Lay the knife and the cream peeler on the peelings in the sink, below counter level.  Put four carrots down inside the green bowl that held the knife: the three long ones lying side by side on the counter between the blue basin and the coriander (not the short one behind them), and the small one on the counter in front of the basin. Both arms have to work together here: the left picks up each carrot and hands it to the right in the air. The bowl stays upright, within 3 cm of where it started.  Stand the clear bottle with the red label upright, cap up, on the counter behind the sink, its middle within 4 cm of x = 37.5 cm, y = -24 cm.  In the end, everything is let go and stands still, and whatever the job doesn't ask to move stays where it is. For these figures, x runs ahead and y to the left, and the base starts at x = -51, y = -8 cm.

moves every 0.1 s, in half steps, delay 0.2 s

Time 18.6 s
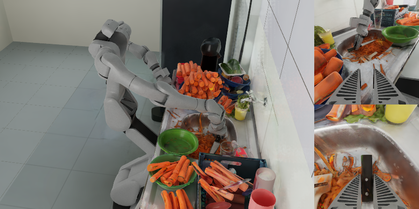C534 R596830638519588544592500460032e501725583 L528795687553555435419510442036e418711783 E500533

R497506496 L472514611488492488500e424490455
R500504498 L509522637490500492500e468526471
L535514636490506492500
L546508618492508491500
L545508599493508493500
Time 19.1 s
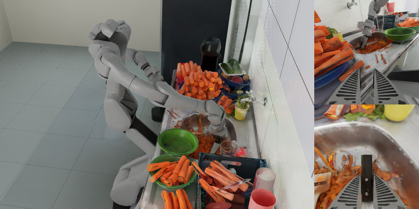C534 R596830637519588544592500460032e501726584 L522798712559544432421510439036e406709777 E500533

L535504569495508495500
L528500544499506496500
L518496519
L509496506
L504496501
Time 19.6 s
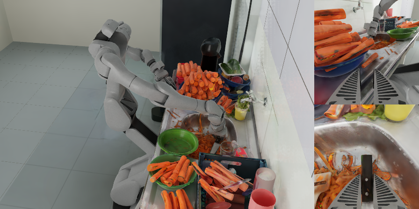C534 R596830637519588544592500460032e501726584 L528800727556540428419511443036e415715781 E500533

L502496500
L502496500
L502496500
L502496500
hold
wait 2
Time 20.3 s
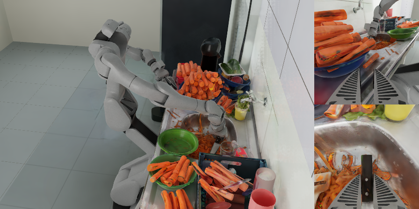C534 R596830637519588544592500460032e501726583 L529800728556540427419511443036e416716781 E500533

R500498498500500500520 L505504495496498501494
R500498498500500500520 L510506490494498503494
R499486494500502500519 L518516478492498503495
R498474490 L525524469491498506500
R499444482 L532524466493496505500
R498418476 L536522463
R500418476502508502500 L527516469
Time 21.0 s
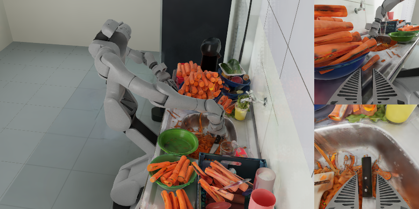C534 R594826637518588544592501461050e500723578 L533803722556537426419505441029e419720780 E500533

R503428481504514501500 L518510476
R499436484504516501500 L513512481
R497438482505516503500 L511512482
R490418481516542509500e469496451 L510512480
R483398485525568516500e451514442 L512512477
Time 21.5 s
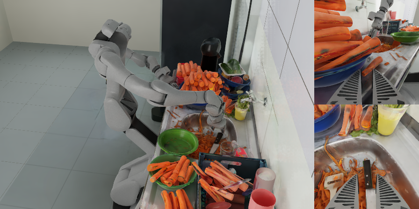C534 R592809633520587545588504452050e497716566 L538806716557537426420504441029e422724780 E500533

R454432474529580525500 L509508482
R449458477531584527500 L508504488
R438460471535582524500e398560442 L505502493
R441472468528562519500e409542448 L503500495
R428464452535570522500e375530432 L503500495
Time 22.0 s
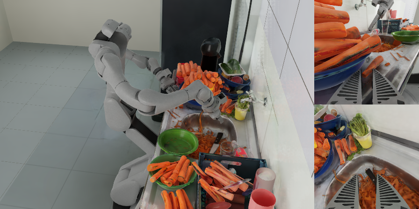C534 R589787633539577550544532416050e482719554 L539808713556537426420504441029e424726779 E500533

R414454441542574519500 L504500497500500500471
R404452430544572516500 L502498498500500500471
R408462430537560513500 L500500498500500500486
R418468432532548510500 L498500500500500500487
R442480452521532506500 L490496500500500500487
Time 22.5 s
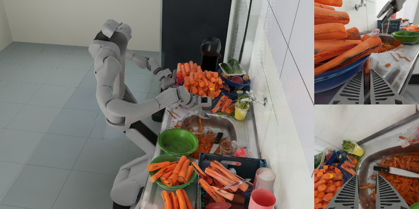C534 R570771622558565548487566426050e451720539 L539807712556537426420504441014e423726779 E500533

R436514473516522511500e413490502 L479492498
R443530490510512512500e439512509 L459478485496498501490
R453534501508508511500e459528512 L440468473494496503490
R462542505504504511500 L447456435479486510490
R481526506501500508500 L463450401466478516490
